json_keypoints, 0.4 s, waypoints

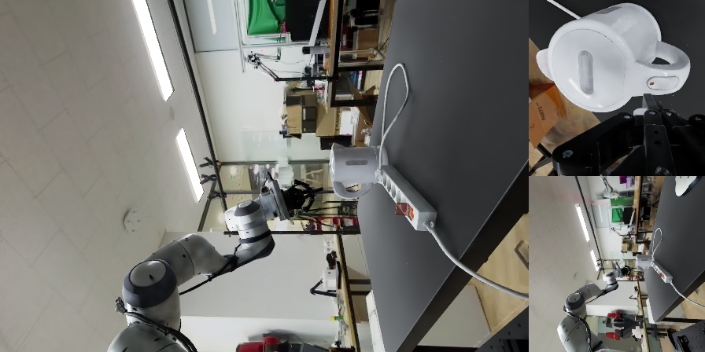R 724 195 224, 34 -8 -94, -71 63 -32, 0. Camera -25 -579 300, 73 68 11, 7 9 -99
{"arm": {"points": [683.0, 205.5, 336.1, 731.3, 189.2, 227.1, 717.1, 201.7, 220.7]}}

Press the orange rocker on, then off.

{"arm": {"points": [676.5, 203.8, 337.6, 723.5, 188.2, 227.8, 709.1, 201.1, 221.7]}}
